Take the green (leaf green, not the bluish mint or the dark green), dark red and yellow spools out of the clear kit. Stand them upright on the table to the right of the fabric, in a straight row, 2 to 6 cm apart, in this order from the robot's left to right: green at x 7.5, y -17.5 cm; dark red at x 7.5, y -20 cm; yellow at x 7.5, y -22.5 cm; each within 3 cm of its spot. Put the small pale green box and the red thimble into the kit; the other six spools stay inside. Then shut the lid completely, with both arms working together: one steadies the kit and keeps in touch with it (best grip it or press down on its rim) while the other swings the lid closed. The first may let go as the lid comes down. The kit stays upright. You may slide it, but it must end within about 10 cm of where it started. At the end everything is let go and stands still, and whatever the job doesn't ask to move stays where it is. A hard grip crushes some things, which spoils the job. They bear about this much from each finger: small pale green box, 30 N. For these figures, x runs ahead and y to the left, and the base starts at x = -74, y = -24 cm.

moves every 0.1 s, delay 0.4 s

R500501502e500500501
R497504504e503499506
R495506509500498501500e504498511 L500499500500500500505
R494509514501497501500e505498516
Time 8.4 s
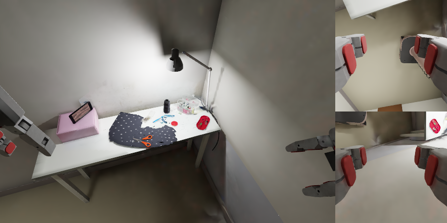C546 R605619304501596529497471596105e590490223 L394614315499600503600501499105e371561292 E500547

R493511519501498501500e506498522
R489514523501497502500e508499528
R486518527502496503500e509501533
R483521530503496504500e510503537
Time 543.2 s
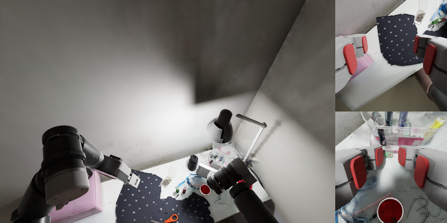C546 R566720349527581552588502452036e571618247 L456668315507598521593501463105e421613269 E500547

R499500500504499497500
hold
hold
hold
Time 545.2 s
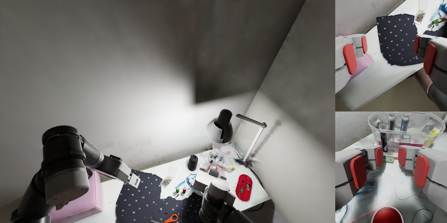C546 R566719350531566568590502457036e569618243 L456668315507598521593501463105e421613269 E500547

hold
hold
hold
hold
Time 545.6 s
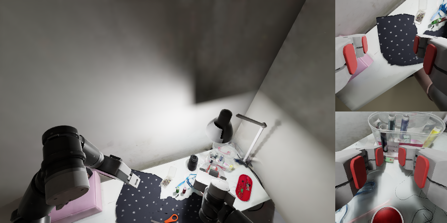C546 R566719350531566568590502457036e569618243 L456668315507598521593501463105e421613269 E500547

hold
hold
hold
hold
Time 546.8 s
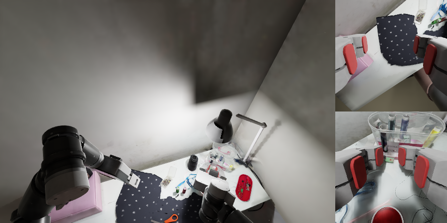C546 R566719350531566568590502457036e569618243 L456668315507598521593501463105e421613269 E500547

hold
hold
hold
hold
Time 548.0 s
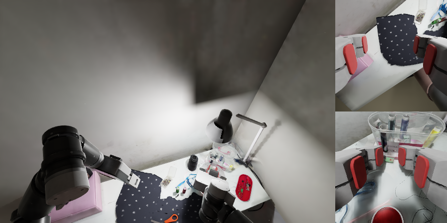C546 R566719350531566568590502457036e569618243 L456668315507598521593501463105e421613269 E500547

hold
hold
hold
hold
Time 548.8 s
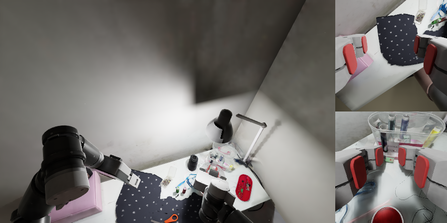C546 R566719350531566568590502457036e569618243 L456668315507598521593501463105e421613269 E500547

hold
hold
hold
hold
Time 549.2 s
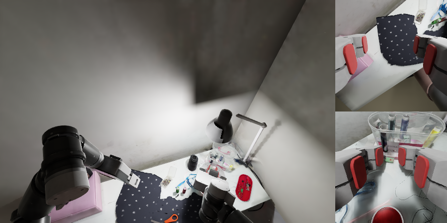C546 R566719350531566568590502457036e569618243 L456668315507598521593501463105e421613269 E500547

hold
hold
hold
hold
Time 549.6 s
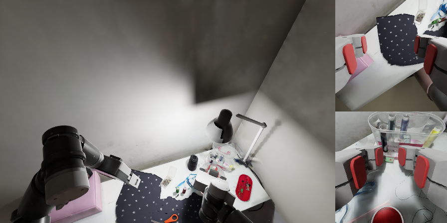C546 R566719350531566568590502457036e569618243 L456668315507598521593501463106e421613269 E500547

hold
hold
hold
hold
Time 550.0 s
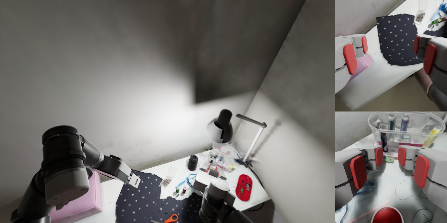C546 R566719350531566568590502457036e569618243 L456668315507598521593501463104e421613269 E500547

hold
hold
hold
hold
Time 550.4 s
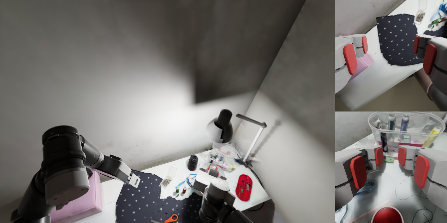C546 R566719350531566568590502457036e569618243 L456668315507598521593501463105e421613269 E500547

hold
hold
hold
hold
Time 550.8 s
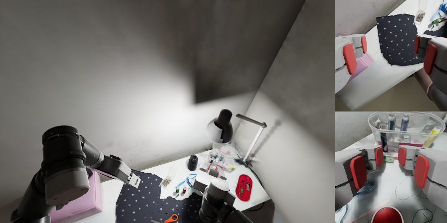C546 R566719350531566568590502457036e569618243 L456668315507598521593501463106e421613269 E500547

hold
hold
hold
hold
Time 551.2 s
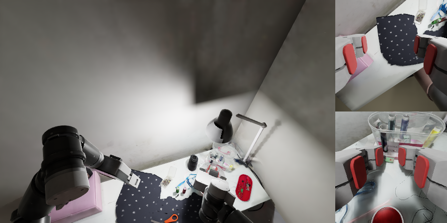C546 R566719350531566568590502457036e569618243 L456668315507598521593501463105e421613269 E500547

hold
hold
hold
hold
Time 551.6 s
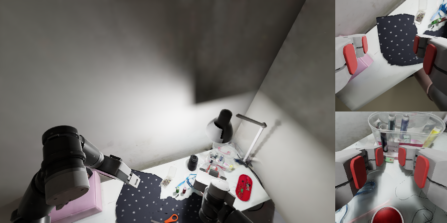C546 R566719350531566568590502457036e569618243 L456668315507598521593501463105e421613269 E500547

hold
hold
hold
hold
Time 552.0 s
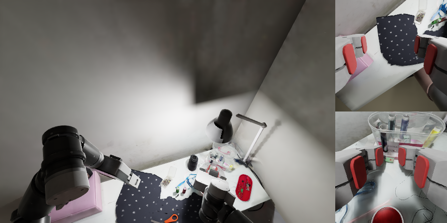C546 R566719350531566568590502457036e569618243 L456668315507598521593501463105e421613269 E500547

hold
hold
hold
hold
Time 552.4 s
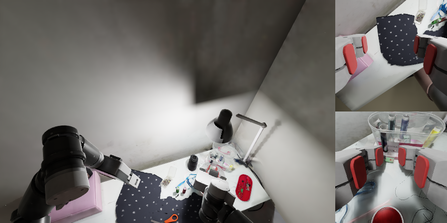C546 R566719350531566568590502457036e569618243 L456668315507598521593501463104e421613269 E500547

hold
hold
hold
hold
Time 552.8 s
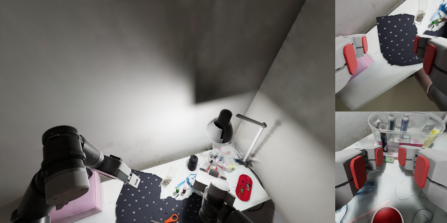C546 R566719350531566568590502457036e569618243 L456668315507598521593501463105e421613269 E500547

hold
hold
hold
hold
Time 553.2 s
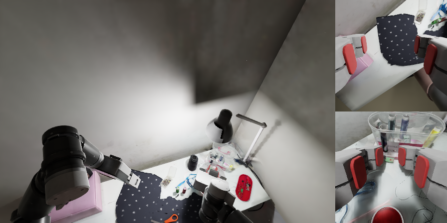C546 R566719350531566568590502457036e569618243 L456668315507598521593501463105e421613269 E500547

hold
hold
hold
hold
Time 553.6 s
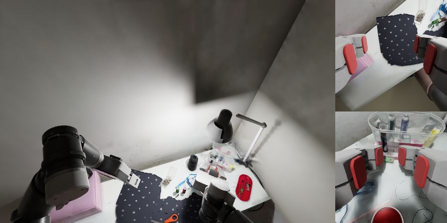C546 R566719350531566568590502457036e569618243 L456668315507598521593501463104e421613269 E500547

hold
hold
hold
hold
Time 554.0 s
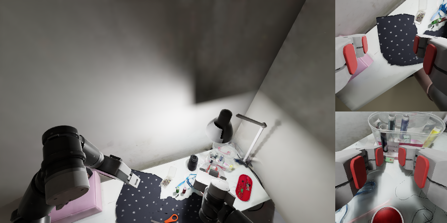C546 R566719350531566568590502457036e569618243 L456668315507598521593501463105e421613269 E500547

hold
hold
hold
hold
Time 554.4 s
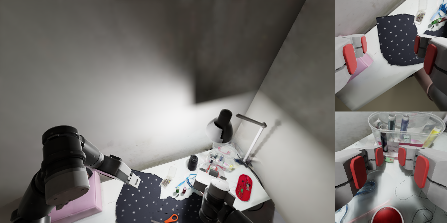C546 R566719350531566568590502457036e569618243 L456668315507598521593501463105e421613269 E500547

hold
hold
hold
hold
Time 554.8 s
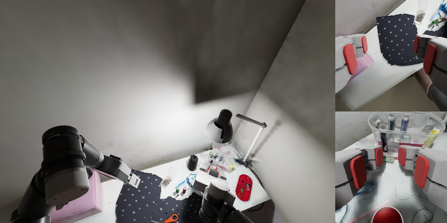C546 R566719350531566568590502457036e569618243 L456668315507598521593501463104e421613269 E500547

hold
hold
hold
hold
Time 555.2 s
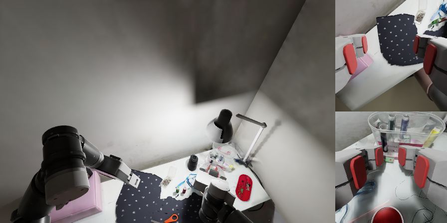C546 R566719350531566568590502457036e569618243 L456668315507598521593501463105e421613269 E500547

hold
hold
hold
hold
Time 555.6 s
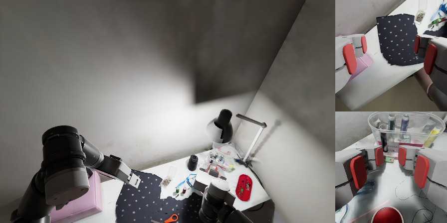C546 R566719350531566568590502457036e569618243 L456668315507598521593501463105e421613269 E500547

hold
hold
hold
hold
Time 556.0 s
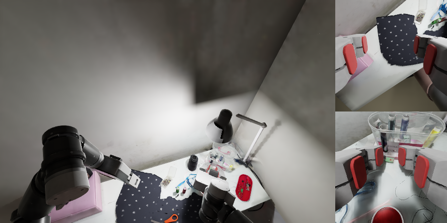C546 R566719350531566568590502457036e569618243 L456668315507598521593501463104e421613269 E500547

hold
hold
hold
hold
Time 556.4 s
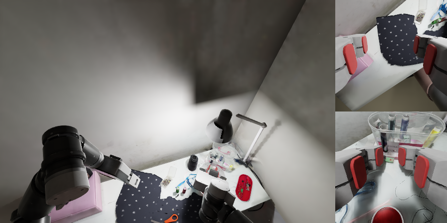C546 R566719350531566568590502457036e569618243 L456668315507598521593501463105e421613269 E500547

hold
hold
hold
hold
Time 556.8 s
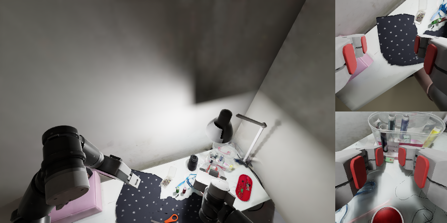C546 R566719350531566568590502457036e569618243 L456668315507598521593501463105e421613269 E500547

hold
hold
hold
R500502501499501501500
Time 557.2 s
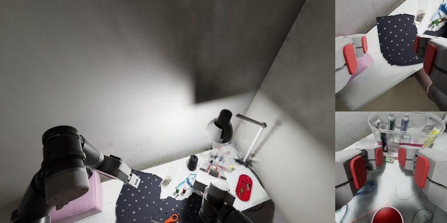C546 R566719350531566568590502457036e569618243 L456668315507598521593501463104e421613269 E500547

R500504502498502501500
R500503503
R499503504499502500500
R500503503
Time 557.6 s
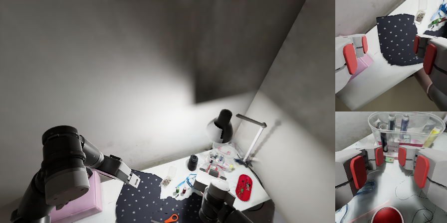C546 R566719350531566568590502457036e569618243 L456668315507598521593501463105e421613269 E500547

R499501504499501501500e500497509
R500502503
R501501503
R501501502
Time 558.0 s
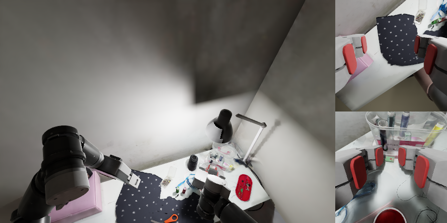C546 R566721351533568566589501454036e567616248 L456668315507598521593501463105e421613269 E500547

R501500502
R501500502
Re500497507
R501500502e500497507
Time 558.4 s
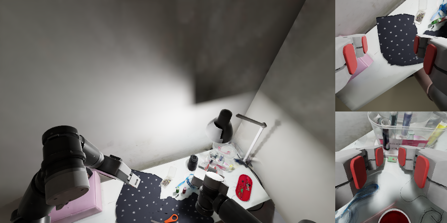C546 R565722352532569565588502453036e566615251 L456668315507598521593501463104e421613269 E500547

R501500503e498496507
R501500502e498496506
R501500502
R501501501e497496506
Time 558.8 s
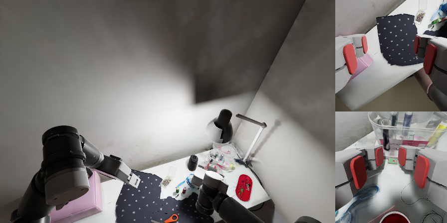C546 R565722353532569565589502454036e567614252 L456668315507598521593501463105e421613269 E500547

R500501501e496495508
R500501502e496494508
R500502501e495494507
hold
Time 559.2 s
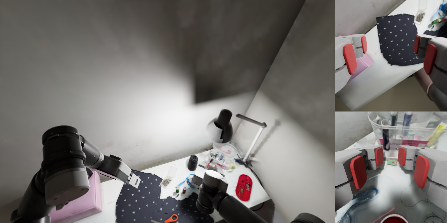C546 R566722354533569565589502453036e567614253 L456668315507598521593501463105e421613269 E500547

R500501500
Re496495506
Re496495505
Re495496503
